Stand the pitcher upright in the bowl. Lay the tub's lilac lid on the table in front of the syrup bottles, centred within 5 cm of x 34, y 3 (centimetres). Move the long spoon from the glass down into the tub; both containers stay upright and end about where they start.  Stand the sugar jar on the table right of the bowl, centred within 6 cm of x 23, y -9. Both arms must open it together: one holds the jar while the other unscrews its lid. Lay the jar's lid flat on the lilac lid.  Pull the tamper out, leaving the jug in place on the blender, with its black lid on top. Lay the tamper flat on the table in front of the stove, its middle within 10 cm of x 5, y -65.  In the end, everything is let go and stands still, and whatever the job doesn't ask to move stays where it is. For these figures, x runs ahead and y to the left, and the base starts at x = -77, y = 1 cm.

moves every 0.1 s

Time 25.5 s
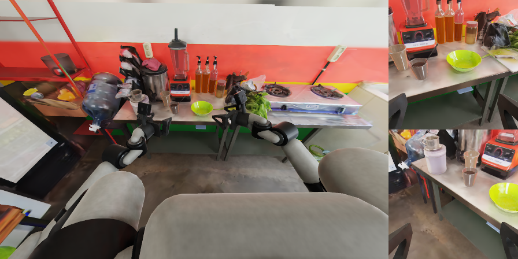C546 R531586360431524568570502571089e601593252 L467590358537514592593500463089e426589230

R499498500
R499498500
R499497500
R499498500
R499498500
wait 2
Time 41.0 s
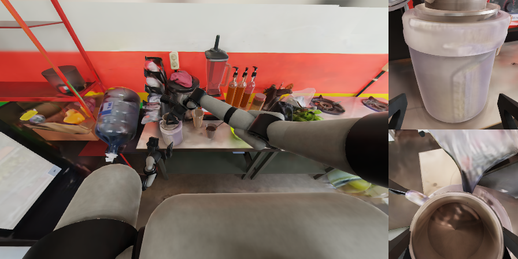C546 R467616381434574509515501599073e554562309 L462641363529510595596500471089e443604237

R501500500500500500494
R500499500500500500504
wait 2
R505478500
R510457500500501500500
R523462503501503500500
R535479506502506499500
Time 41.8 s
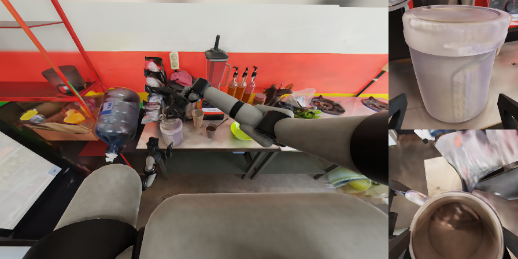C546 R469605380433573510516501599073e559560309 L462641363529510595596500471089e443604237

R545497506500508499500
R532503504499506499500
R529501503500505499500
R530496501500505500500
R537494502500505500500
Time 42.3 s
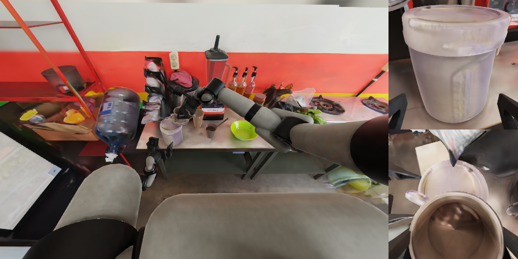C546 R486605381434574516525501597073e572563306 L462641363529510595596500471089e443604237

R532499506500505499500
R530501504500505499500
R532498501500505500500
R538495501501506500500
R531498505501506499500
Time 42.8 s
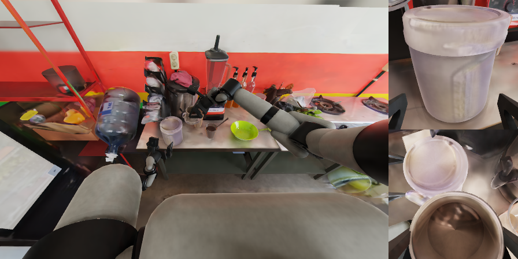C546 R502605383437574522533500594073e583564303 L462641363529510595596500471089e443604237

R529500503500505499500
R531498500499505500500
R539495502500506500500
R531498504500505499500
R528499502500505499500
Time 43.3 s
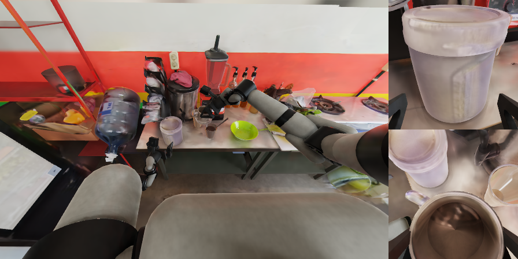C546 R516606384439574526541501591073e592565298 L462641363529510595596500471089e443604237

R530498500500505500500
R539496502501506499500
R531498503501505499500
R527498501500504499500
R530497500500505500500
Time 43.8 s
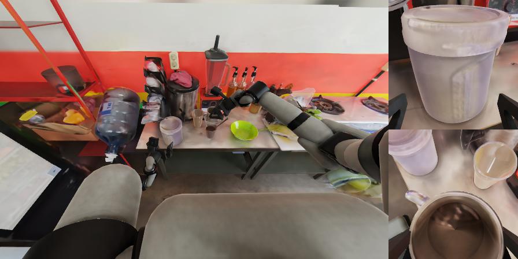C546 R529606384441574530547502588073e599565294 L462641363529510595596500471089e443604237

R538495502500506500500
R529496503501504499500
R526497501501503499500
R528495501501504501500
R538494502501506500500
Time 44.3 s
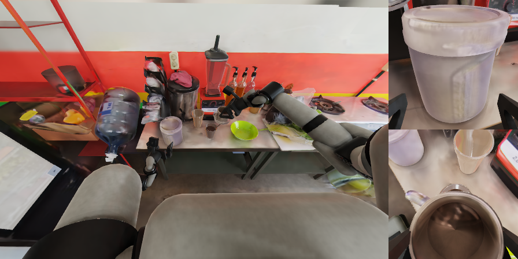C546 R544606385444574536555501584073e605564289 L462641363529510595596500471089e443604237

R528496502501504499500
R524497501500503500500
R528495502501504501500
R539494503501506500500
R528496501500504499500
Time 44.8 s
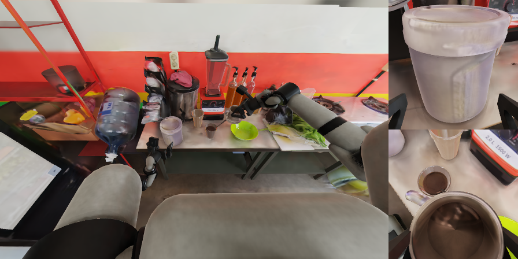C546 R560606386448575541562501579073e611562284 L462641363529510595596500471089e443604237

R524498500500503500500
R530497501501504501500e507500490
R539497502501506500500e509499489
R526498500500504499500
R522503500500502500500
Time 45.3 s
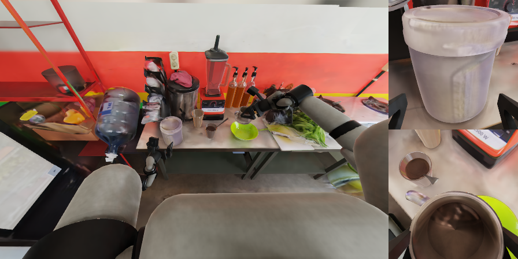C546 R572607386450575544567501574073e614562280 L462641363529510595596500471089e443604237

R528505501500502500500
R539508502500504500500
R526504501
R521507501
R522513501
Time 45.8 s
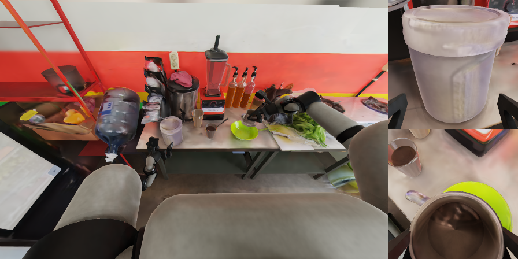C546 R585612387450574545569502572073e615563278 L462641363529510595596500471089e443604237

R529517502
R520512500
R513507501
R511504503
R513504504
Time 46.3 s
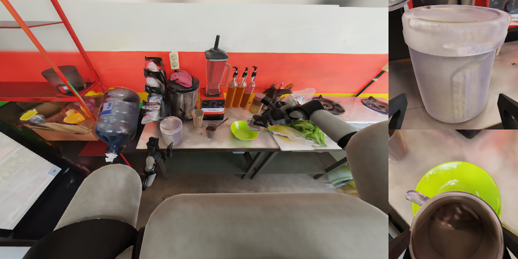C546 R595621386452575545570502572073e615564277 L462641363529510595596500471089e443604237

R510503503
R506501503
R504499503
R503499503
R504499503
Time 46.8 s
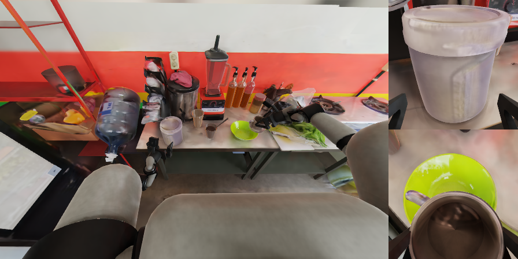C546 R599624387452575545570502572073e614565278 L462641363529510595596500471089e443604237

R505499503
R505499503
R502496503
R499494503
R499493503
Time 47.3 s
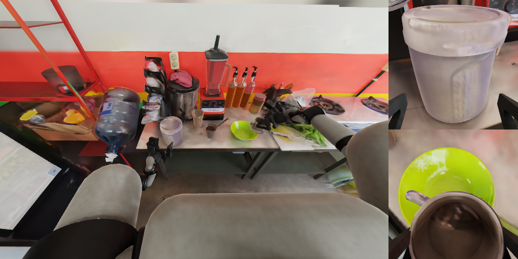C546 R601626387452575545570502571073e614566278 L462641363529510595596500471089e443604237

R499493503
R499493503
R499495502
R499496502
R499497502
R499497501
R500496501
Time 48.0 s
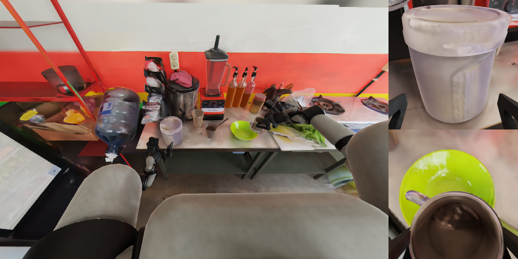C546 R600626387451574545570502572073e614566278 L462641363529510595596500471089e443604237

R501497501
R501497501
R501498500
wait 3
R493512505
R486524509
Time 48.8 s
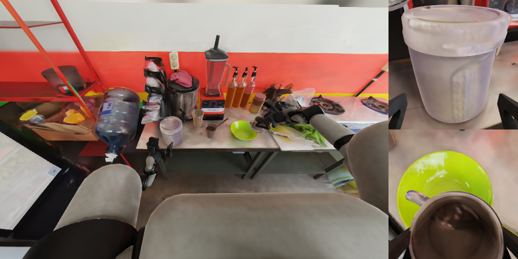C546 R600627389452574546570500572073e613567279 L462641363529510595596500471089e443604237

R480529510500500500500
R474528510
R473524513
R473519515
R482511509
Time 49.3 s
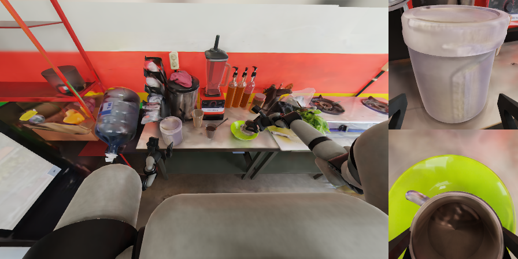C546 R590639394452574546570501571073e604573286 L462641363529510595596500471089e443604237

R487511505
R490514505
R490516504
R487513504
R491507504
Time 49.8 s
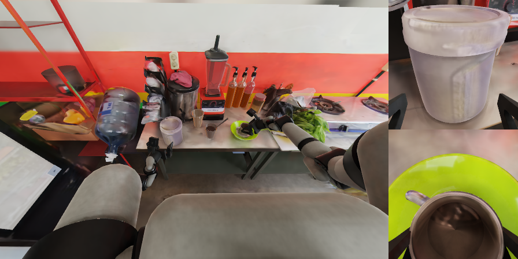C546 R586646395452575546570501572073e599576289 L462641363529510595596500471089e443604237

R494504503
R498505502
R498506502
R498507502
R497506502
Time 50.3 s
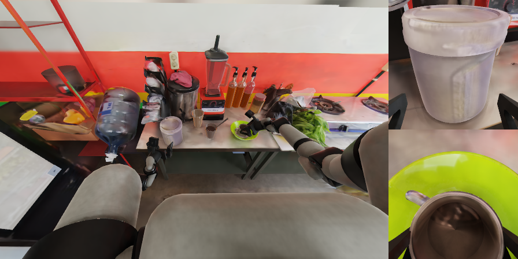C546 R585649396452575546570501572073e596576290 L462641363529510595596500471089e443604237

R496504502
R497502501
R498499501
hold
hold
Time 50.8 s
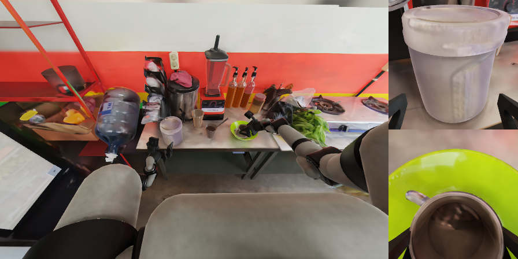C546 R585650396452575546570501572073e596576290 L462641363529510595596500471089e443604237

R504490495500500500518
R508480490500500500518
R520470481499500499513
R530471471497501498500
R525479470499497494500
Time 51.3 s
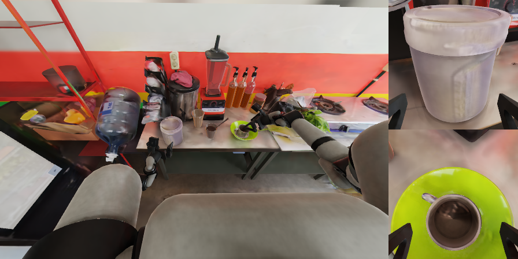C546 R589632392450572548568498573089e607572283 L462641363529510595596500471089e443604237

R517483476503492492500
R508487481505488491500
R504489483506486490500
R499491484506485490500
R497494484506485490500
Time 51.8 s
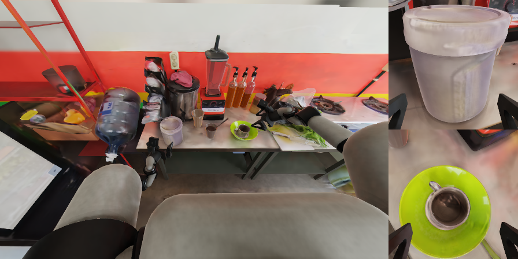C546 R591621387451573548549477584089e616565275 L462641363529510595596500471089e443604237

R485499482507487492500
R473502481508490493500
R476506484506493496500
R476510486505495497494
R474511488506496496494
